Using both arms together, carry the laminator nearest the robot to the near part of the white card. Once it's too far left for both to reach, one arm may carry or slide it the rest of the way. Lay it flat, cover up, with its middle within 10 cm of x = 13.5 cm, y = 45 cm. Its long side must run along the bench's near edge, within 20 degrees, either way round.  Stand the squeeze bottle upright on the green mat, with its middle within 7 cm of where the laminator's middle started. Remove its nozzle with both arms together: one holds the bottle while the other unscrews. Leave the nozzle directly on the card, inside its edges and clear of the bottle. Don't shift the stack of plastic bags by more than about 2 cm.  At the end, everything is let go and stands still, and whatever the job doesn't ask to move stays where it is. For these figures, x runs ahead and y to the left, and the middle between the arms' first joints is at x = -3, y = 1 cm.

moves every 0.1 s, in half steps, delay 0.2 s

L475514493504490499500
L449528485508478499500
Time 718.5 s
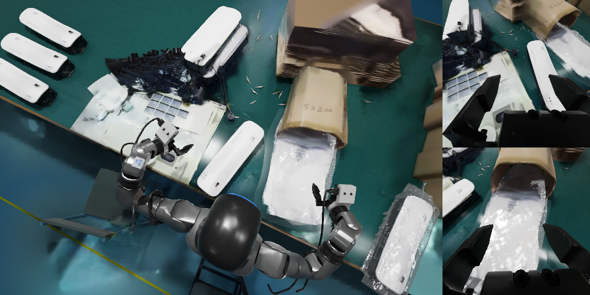C574 R596688267500561579600506495082e575676201 L468670307562559551566496425082e427663253

L443530482512476498500
L443528480514474500500
L439528480516470502500e505538419
L453520484514476502500e505524433
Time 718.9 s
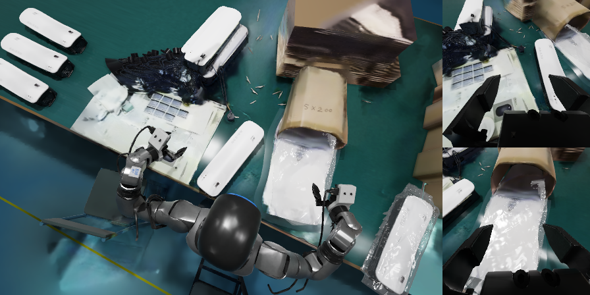C574 R596688267500561579600506495082e575676201 L459675305556556561576496435082e427669245

L453516484514476502500
L449518481516472500500
L459516483510478503500
L461514483513478504500
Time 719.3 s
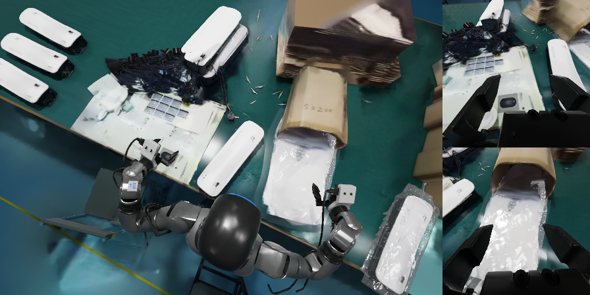C574 R596688267500561579600506495082e575676201 L449680301545550574586499449082e428676233

L455518480512472502500
L442528474514462500500
L444526475514462502500
L446524475514462502500
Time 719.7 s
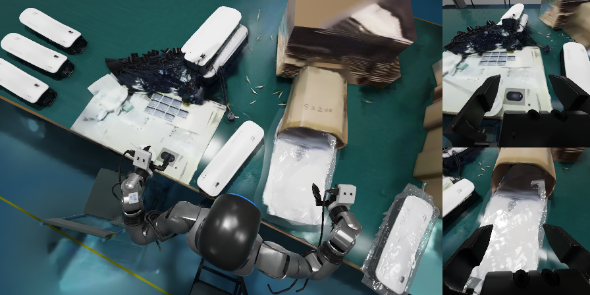C574 R596688267500561579600506495082e575676201 L440684297530544585594500467082e434682223

L450520477513464504500
L470512486509478505500
L474510489506482503500
L474510487508480503500
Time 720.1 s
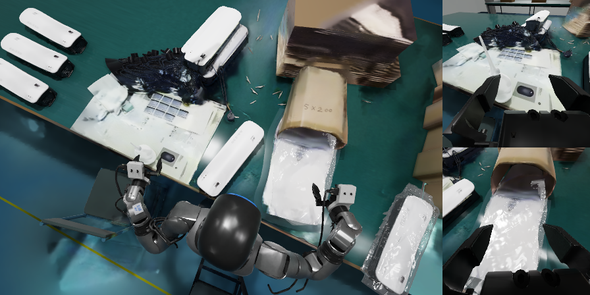C574 R596688267500561579600506495082e575676201 L430689293508536593600500492082e444689216

L472512486508478501500
L483506492505486503500e516500486
L487504494504490501500e508496487
L489506493504492499500
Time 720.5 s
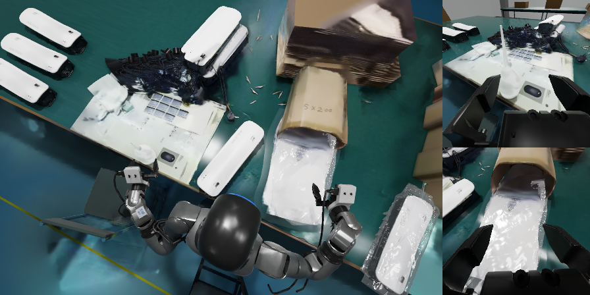C574 R596688267500561579600506495082e575676201 L424691291495532595600500505082e449692214

L493504493506492499500
L493504495504492501500
L491504493502492502500
L491504495502492502500
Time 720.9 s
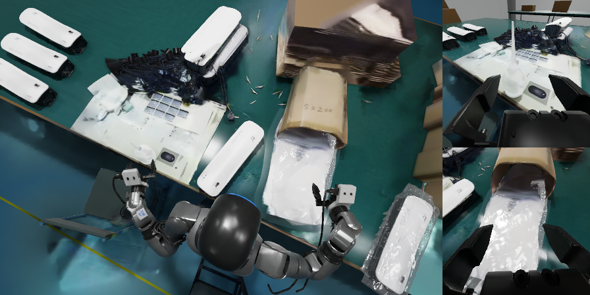C574 R596688267500561579600506495082e575676201 L421692289488529595599499512082e451692213

L491504495502492502500
L497500496
hold
L506498499
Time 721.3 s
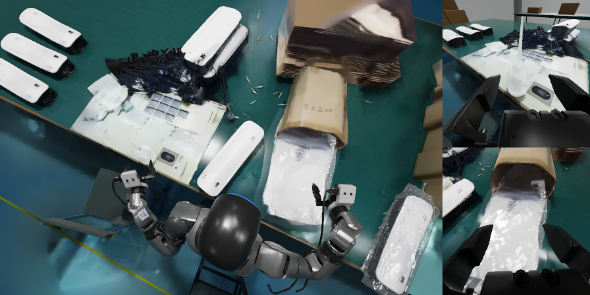C574 R596688267500561579600506495082e575676201 L419693288482528594598499519082e453693213

L506498499
L506496501
L506496501
L504498499
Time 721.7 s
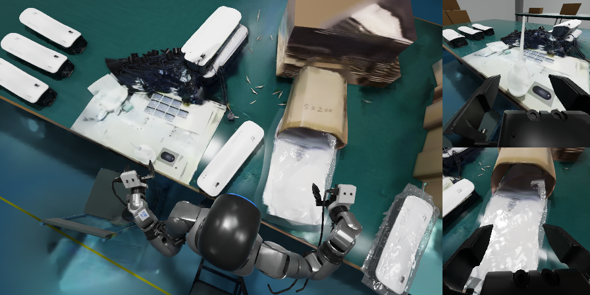C574 R596688267500561579600506495082e575676201 L418694288482528594598499519082e454693213

hold
hold
hold
L492506527500500500492
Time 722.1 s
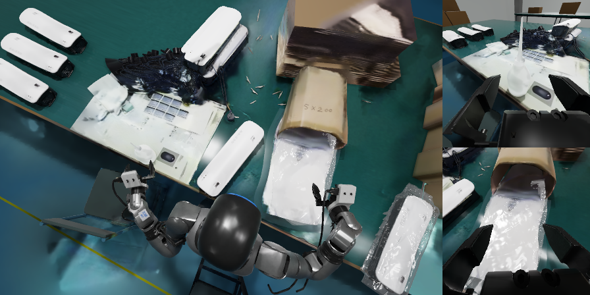C574 R596688267500561579600506495082e575676201 L419693288482528594598500519082e453693213

L483510553500500500492
L473518566500498498487
L472524560498496498491
L477520541496496499495
L485512534498498500487
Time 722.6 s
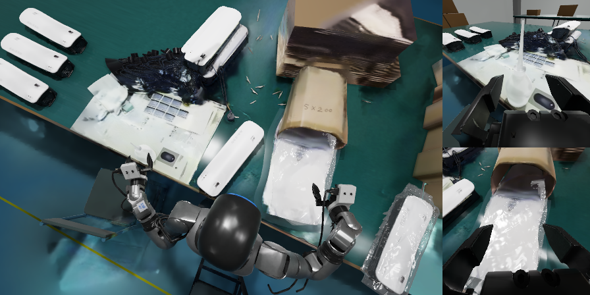C574 R596688267500561579600506495082e575676201 L417694297483526595598500517069e449695219

L489508534498498500487
L492506529500500500493
L493502521500500500491
L494500515500498500491
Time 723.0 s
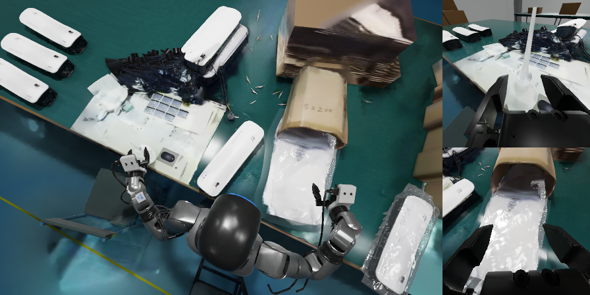C574 R596688267500561579600506495082e575676201 L414696304483528595598499518055e446695225

L498496512500500502460
L497500506500500500460
L499500504500500500468
L499500504500500500475
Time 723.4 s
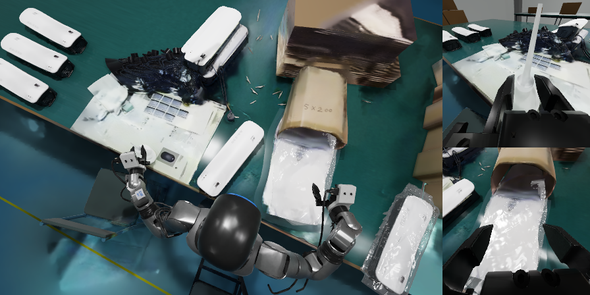C574 R596688267500561579600506495082e575676201 L414696306483528595598499518030e445695227

L498500502500500500475
L498500502500500500475
L500480502
L500460502
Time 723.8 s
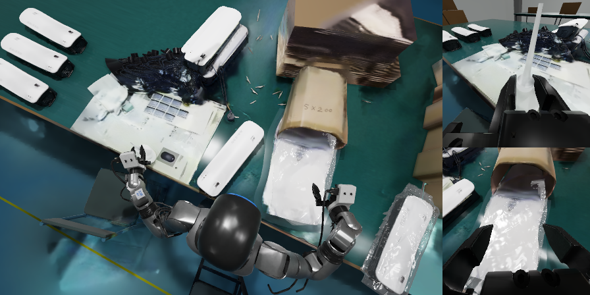C574 R596688267500561579600506495082e575676201 L414696306483528595598499518026e444695228

L500462500
L503468504506502501490
L502484502
L502486502
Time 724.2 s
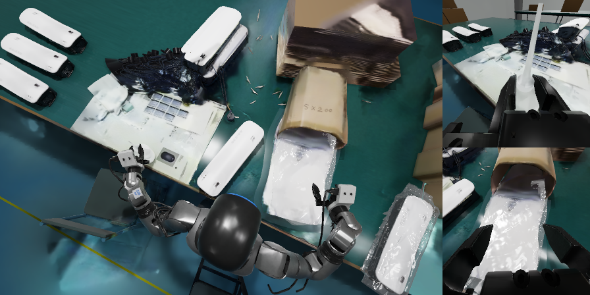C574 R596688267500561579600506495082e575676201 L413693306482530594598499519026e442694229

L503486504
L503486504
L502488502
L502490502
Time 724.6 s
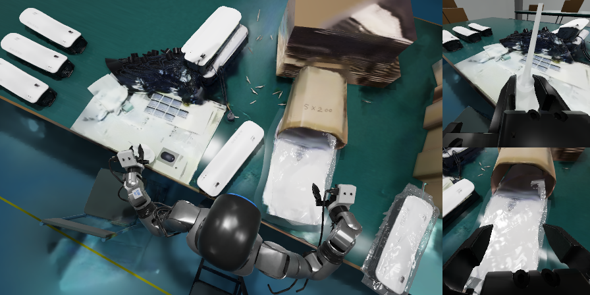C574 R596688267500561579600506495082e575676201 L413693306482530594598499519026e442694229

L500494502
hold
hold
L517502524500508500490
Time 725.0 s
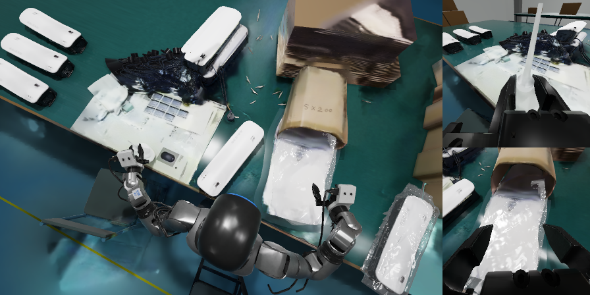C574 R596688267500561579600506495082e575676201 L414692306483528594598499518026e442694229

L535502548500516500490
L547504560498520500490
L547508562496520501490
L547512564496520501490
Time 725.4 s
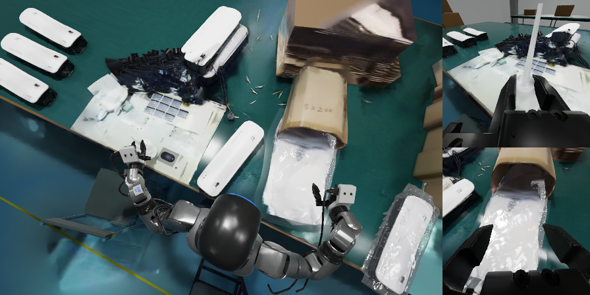C574 R596688267500561579600506495082e575676201 L417691312489526596599499512026e441694232

L545512562496520501490
L545512562498520500490
L547510564498522500490
L547510562498522500490
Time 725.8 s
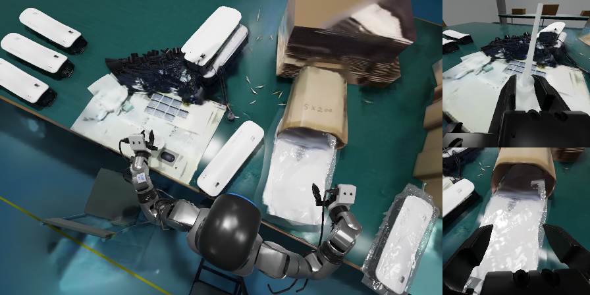C574 R596688267500561579600506495082e575676201 L426691323501527596600499499026e439693241

L547508562498522500490
L547508560498520500490
L542506555498518502490
L532508540498514502490
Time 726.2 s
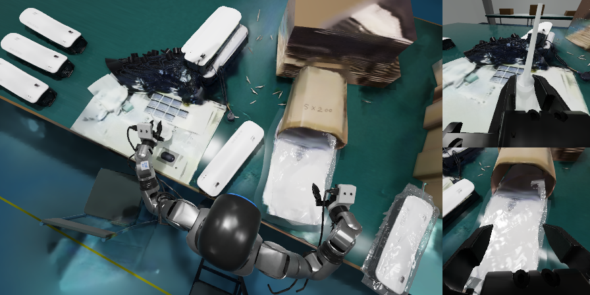C574 R596688267500561579600506495082e575676201 L434692334514527595599499486026e439691250

L525510533498512502490
L522512527500510502490
L520510526500510502490
L517506522502508502490
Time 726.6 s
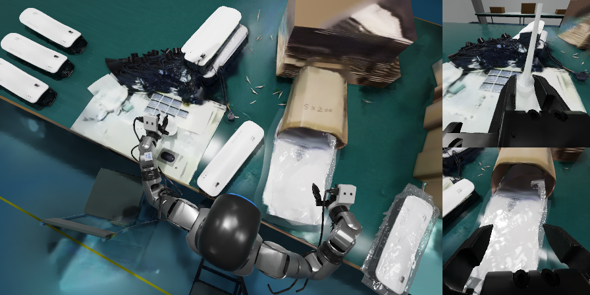C574 R596688267500561579600506495082e575676201 L439694341522529593598498478026e440689256

L515502520502506502490
L515500518502506502490
L514500516
L510502513
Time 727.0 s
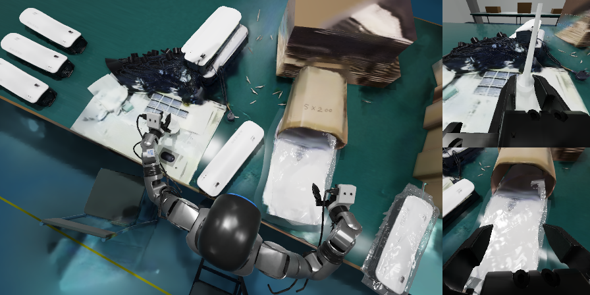C574 R596688267500561579600506495082e575676201 L441696344525529592597498474026e441689259

L507506509
L505504505
L505504503
L506504503
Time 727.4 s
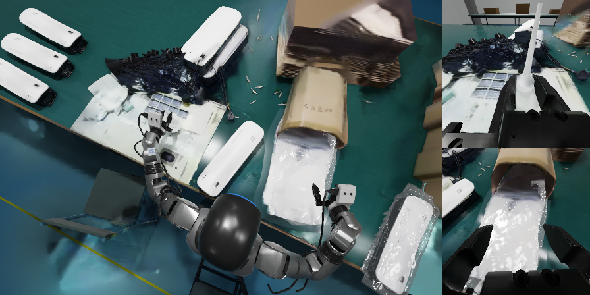C574 R596688267500561579600506495082e575676201 L442696345527528592596499473026e441689260

L506504503
L506504503
L506504503
L506504501
L504504499
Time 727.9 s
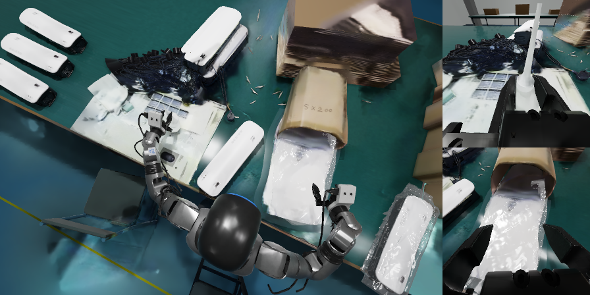C574 R596688267500561579600506495082e575676201 L442696346527527592596500472026e442689260

L504504499
L504504499
L502504500
L502504500
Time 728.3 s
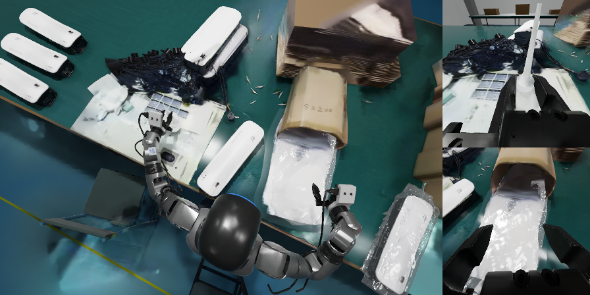C574 R596688267500561579600506495082e575676201 L443696346526527593596500473026e442689260

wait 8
R491506507496486503500 L500502498500500500524
R480512515491470505500 L500502498500500500524
R472516520489460506495 L498500498500500500520
R471518522489458508495 L494486503
R474520520489462508494 L486482474
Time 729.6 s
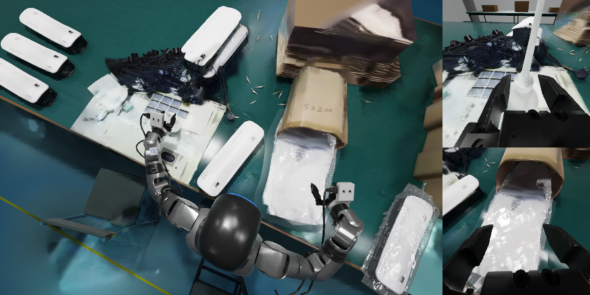C574 R594689268491563577600507506081e576673202 L444699346527529592596498472047e442689260

R476518517489464506500 L478480446
R483516510490474503500 L484480446
R485514508490476503500 L525482462498508498494
R483512508492474503500 L557492472488514502494
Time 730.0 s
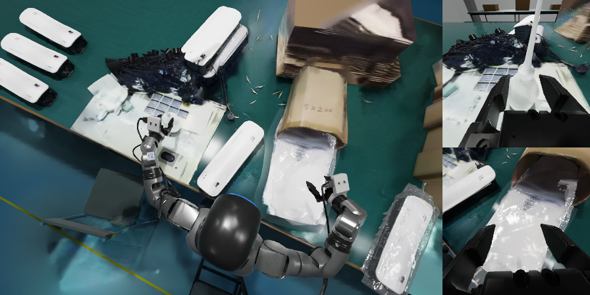C574 R590691272472567569595512528075e579669206 L441698340526530592596501473049e440690255

R483510510492472503500 L575502469482518504500
R483512508492472503493 L579514471478520505490
R483514508492472503493 L581516473480520505490
R481514509493472505500 L579520473480520505495
